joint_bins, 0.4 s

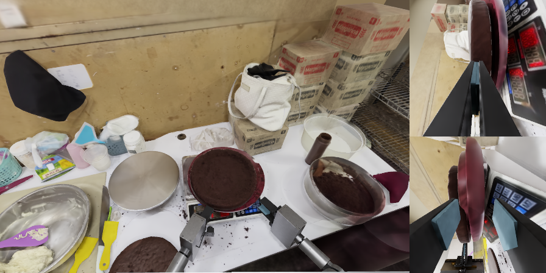R joints 102 -73 20 56 52 42 -110, 431 -221 113, 82 57 -8, -7 -5 -100, 42. L joints -81 -103 144 -51 141 43 -45, 391 -5 152, 88 -47 -9, -8 4 -100, 0. Torso joints 166. Base. Camera 73 3 837, 72 0 -70, 0 -100 -1

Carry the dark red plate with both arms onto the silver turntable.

138 127 117 117 124 131 141 130 128 128 128 128 128 128 128 0 128 128 128 128
